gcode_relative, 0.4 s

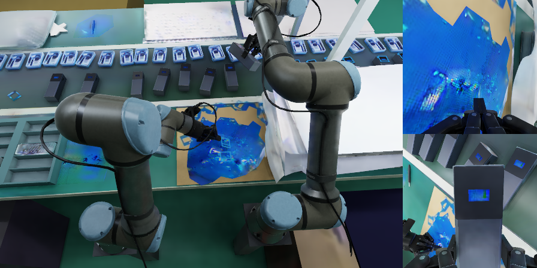R 700 -290 210, -29 49 -82, 41 -71 -57, 56. L 367 -132 48, 0 -77 -64, 0 -64 77, 2. Camera -188 -28 1010, 52 -3 -86, -6 -100 0

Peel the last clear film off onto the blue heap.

T1 G91 G1 X1.2 Y-0.9 Z-4.4 A-0.7 B-0.1 C-0.4 S16.3
T2 G91 G1 X1.1 Y0.2 Z0.7 A0.0 B0.0 C0.0 S0.4
